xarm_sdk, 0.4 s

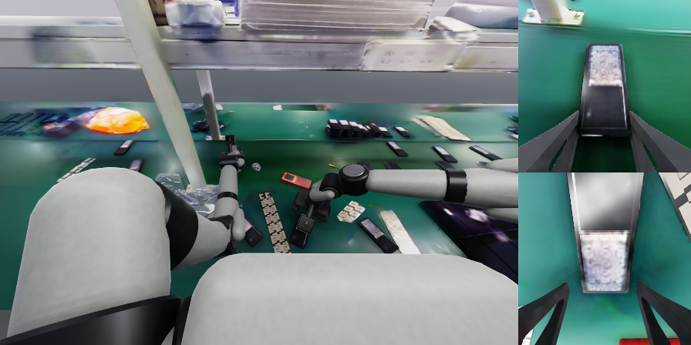R 366 -120 27, 0 -1 -100, 45 89 -1, 73. L 697 188 14, 81 9 -58, 11 -99 0, 52. Base. Camera 65 59 566, 69 0 -72, 0 -100 1
right.set_servo_cartesian([365.6, -120.4, 27.5, -179.5, 0.4, 153.4])
right.set_gripper_position(689)
left.set_servo_cartesian([697.0, 188.3, 14.4, -179.7, -54.3, 5.9])
left.set_gripper_position(492)
base.move(0.0, 0.0, 0.0)

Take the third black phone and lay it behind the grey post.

right.set_servo_cartesian([365.1, -120.1, 14.2, -179.5, 0.1, 153.4])
right.set_gripper_position(316)
left.set_servo_cartesian([702.8, 190.7, 12.3, -178.9, -55.1, 5.8])
left.set_gripper_position(614)
base.move(-0.1, 0.0, 0.0)
